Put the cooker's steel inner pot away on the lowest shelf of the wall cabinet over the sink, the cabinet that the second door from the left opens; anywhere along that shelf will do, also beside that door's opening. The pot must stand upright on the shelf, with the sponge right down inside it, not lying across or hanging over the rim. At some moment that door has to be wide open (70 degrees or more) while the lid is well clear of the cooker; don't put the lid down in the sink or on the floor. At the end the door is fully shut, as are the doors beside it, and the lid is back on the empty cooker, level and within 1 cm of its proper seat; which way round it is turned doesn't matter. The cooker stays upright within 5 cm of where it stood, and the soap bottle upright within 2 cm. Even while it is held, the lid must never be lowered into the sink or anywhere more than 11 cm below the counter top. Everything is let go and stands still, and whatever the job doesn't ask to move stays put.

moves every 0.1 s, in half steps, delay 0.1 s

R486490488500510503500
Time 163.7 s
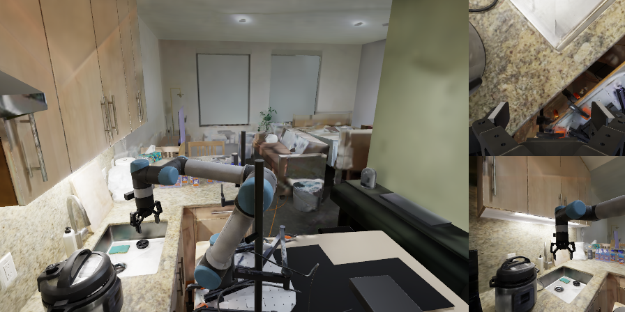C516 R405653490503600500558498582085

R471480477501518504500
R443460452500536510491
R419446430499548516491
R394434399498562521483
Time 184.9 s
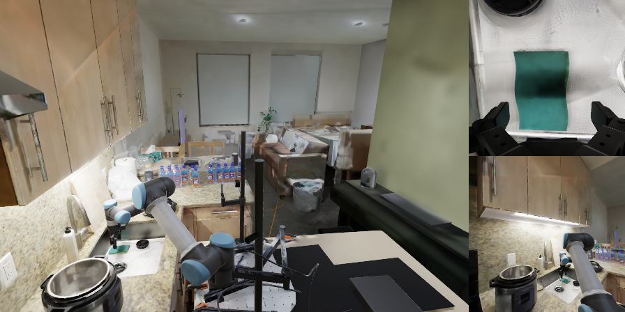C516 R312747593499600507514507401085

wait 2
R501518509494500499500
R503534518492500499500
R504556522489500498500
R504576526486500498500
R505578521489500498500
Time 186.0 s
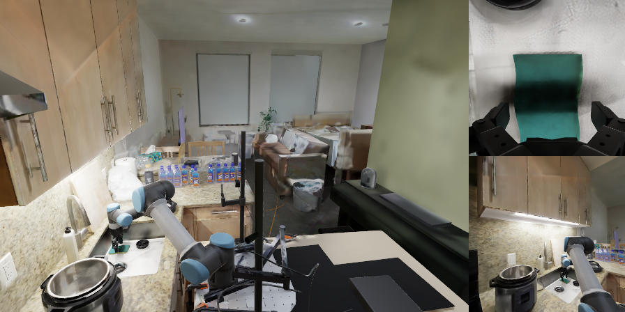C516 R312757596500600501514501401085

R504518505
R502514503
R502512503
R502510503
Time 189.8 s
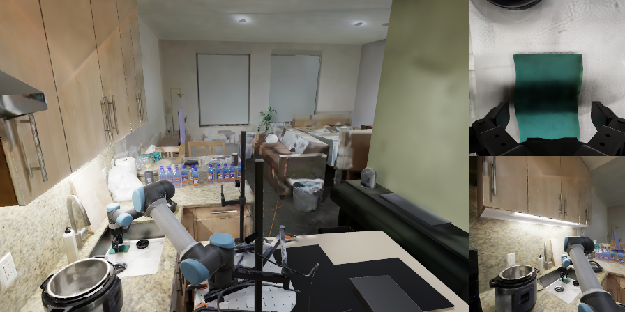C516 R312757596500600501514501401085

R504518505
R502514503
R502512503
R502510503
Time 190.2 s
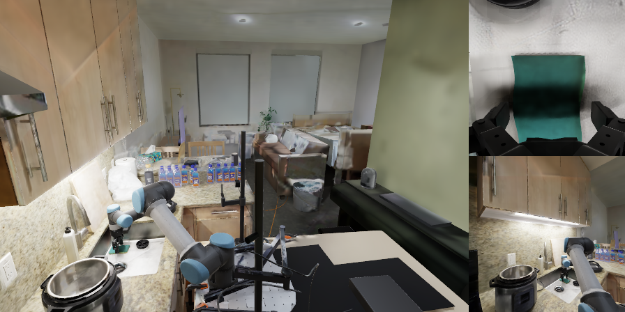C516 R312759596500600500514500401085

R502506503
hold
hold
hold
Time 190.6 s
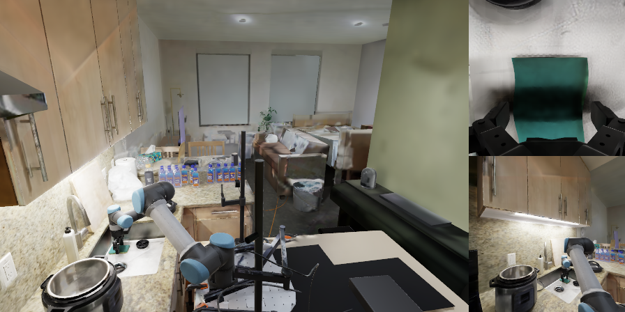C516 R312760596500600500514500401085

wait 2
R499474498
R498452497
R497430492503500500500
R496412488507500503500
R495422479511500502500
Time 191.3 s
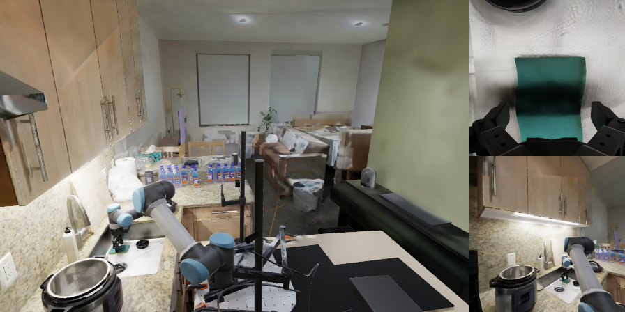C516 R312757596500600500514500401085

R494436472514500502500
R497456475511500502500
R496472481508500501500
R498480487
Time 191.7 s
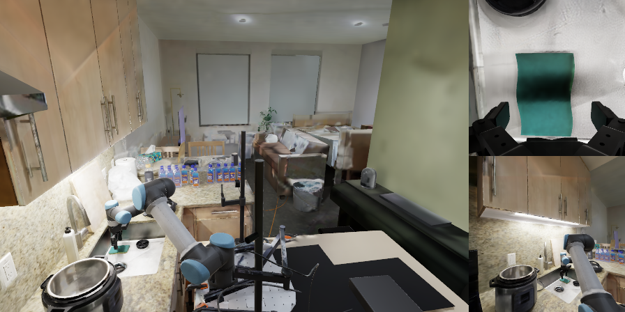C516 R312750594500600505514505401085

R499486491
R498488494
R496490495
R498492497
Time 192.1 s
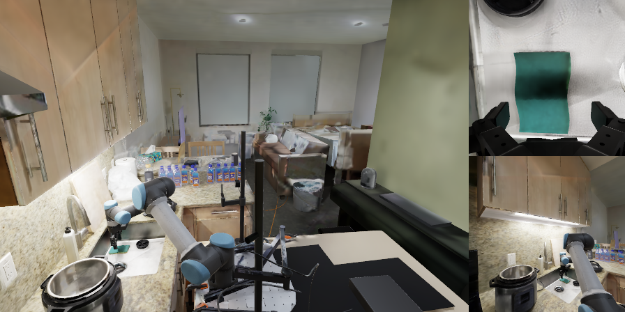C516 R312749593500600506514506401085

R498494497
hold
hold
hold
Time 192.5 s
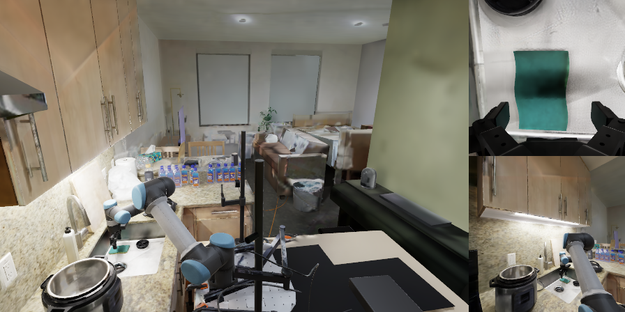C516 R312748593499600507514507401085

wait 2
R503518510496500501500
R504534519492500499500
R505556524489500498500
R504576526486500498500
R505578521489500498500
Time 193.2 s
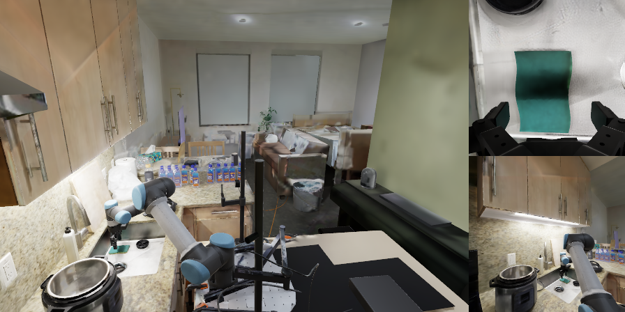C516 R312750594499600504514504401085

R505574516492500499500
R504556509
R503540508
R504526505
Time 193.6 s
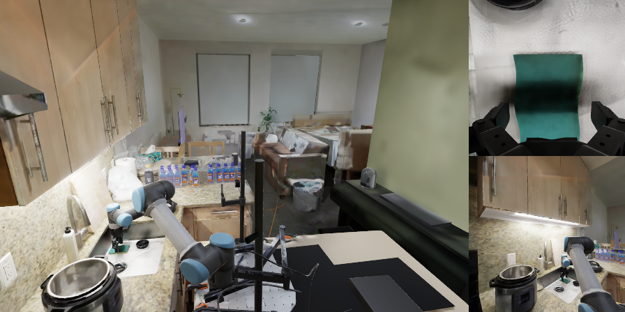C516 R312757596500600501514501401085

R502518503
R502514503
R502512503
R502510503
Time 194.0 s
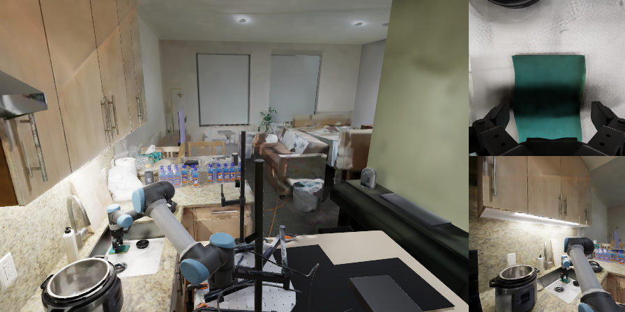C516 R312759596500600500514500401085

R502506503
R501504502
hold
hold
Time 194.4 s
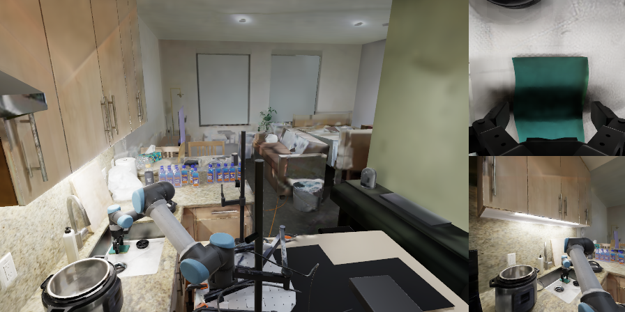C516 R312760596500600500514500401085

hold
hold
R500498500500500500460
R500498500500500500460
R500498500500500500460
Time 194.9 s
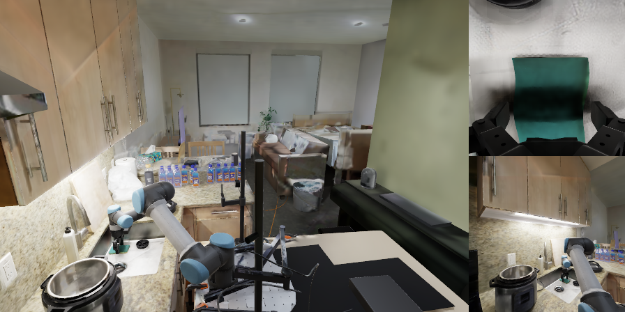C516 R312761596500600500514500401084

hold
R500498500500500500460
R500500500500500500460
R500500500500500500460
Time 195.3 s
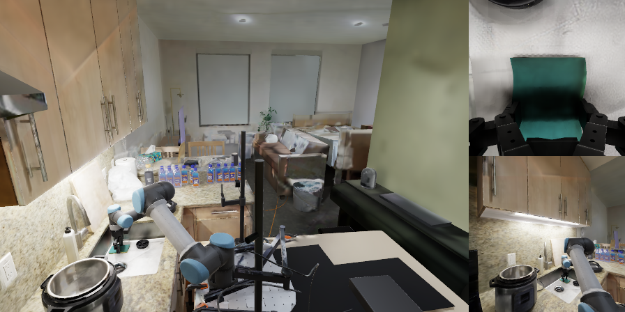C516 R312760597500600500514500401056

R500500500500500500460
hold
R504476499
R508454497
R517416493
R526384491
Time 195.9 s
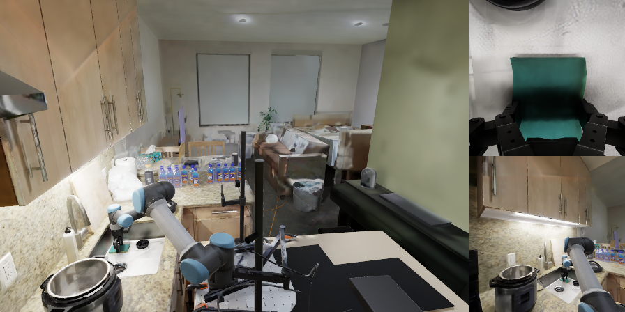C516 R312758597500600500514500401056

R540360483
R551344478500500503490
R564334469
R575328460499500506490
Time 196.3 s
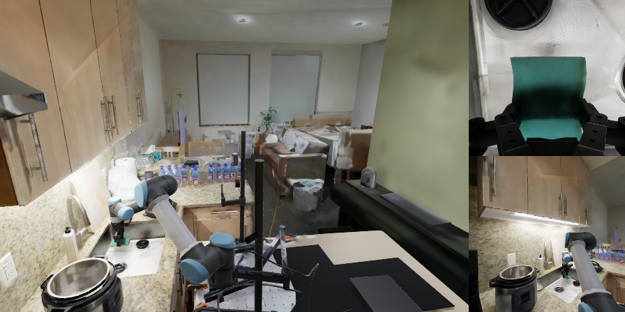C516 R316744595500600500514500401056

R587326447499500506490
R597324437500500507490
R606326421499500508490
R611328407499500508490
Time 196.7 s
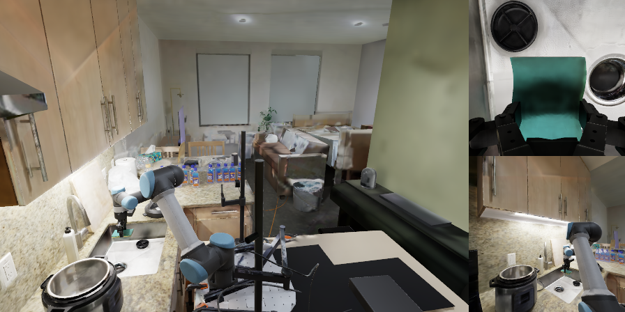C516 R326723589497600500514500401056

R613334391499500508490
R614340378499500508490
R610350363499500508490
R608356352499500508490
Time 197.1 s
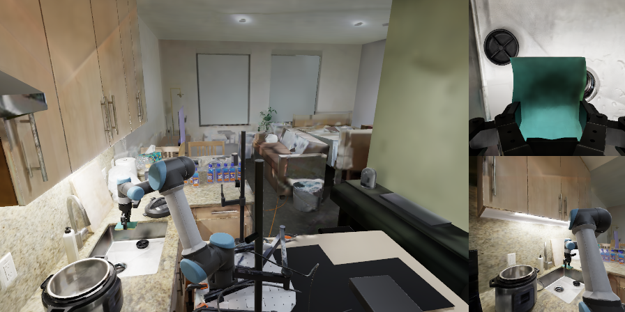C516 R339703577494600499514500401056

R603366339499500508490
R596372329498500511490
R589380319498500511490
R581386312498500511490
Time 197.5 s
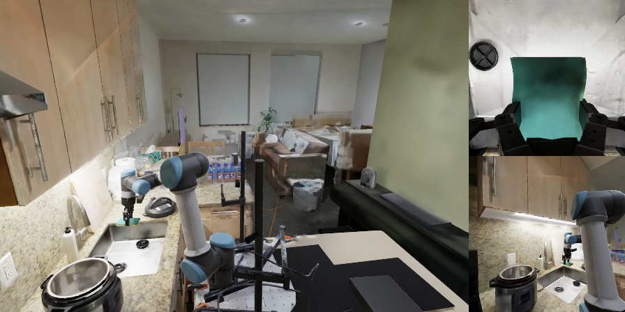C516 R351686559490600499514500401056

R571392305498500511490
R562398299498500511490
R547404293498500511490
R535410289498500511490
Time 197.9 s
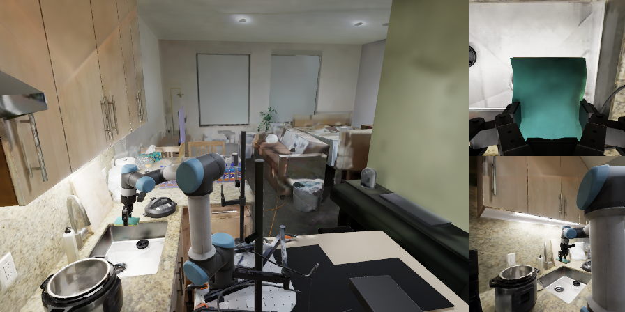C516 R359673537485599498514500401056

R521416284498500511490
R512424281497500510490
R502432278497500510490
R495440276499500508490
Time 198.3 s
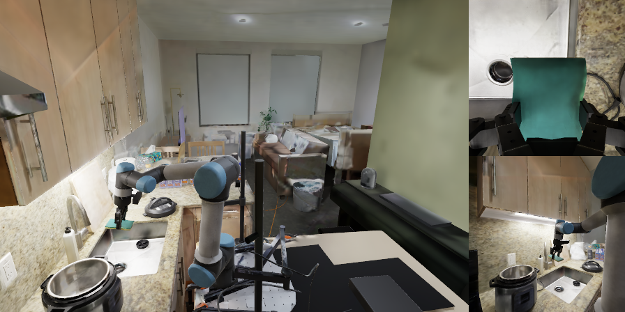C516 R362663511481598497514500401056

R491450274499500508490
R487458272500500507490
R486468270
R485478269
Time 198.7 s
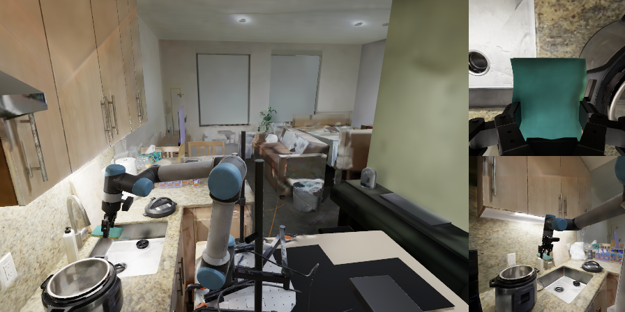C516 R360657485478597497514500401056

R485492276500500500490
R486506283500500497490
R488522313500500493490
R488536343502500489490
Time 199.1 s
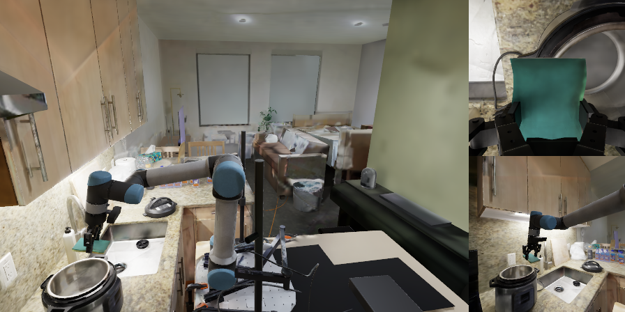C516 R358655458478597497514500401056

R490560381503498480490
R493582411504498472490
R495596442505500466490
R499606464506500464490
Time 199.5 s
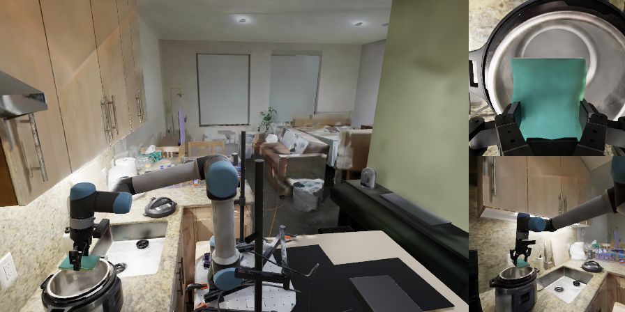C516 R357662442485599498514500401056

R500606480505500469490
R502602489504500478490
R503614493502500486490
R502626496501500492490
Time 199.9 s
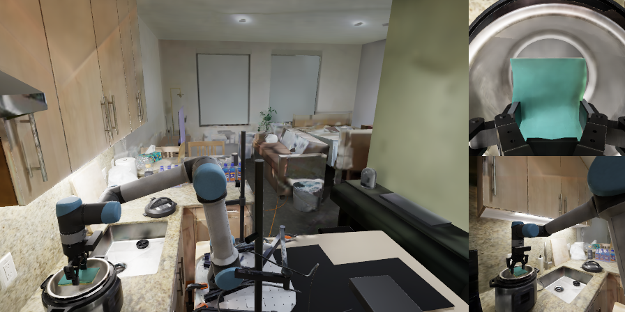C516 R356674439497600500514500401056

R502630496
R503628498
R503612498
R505598496
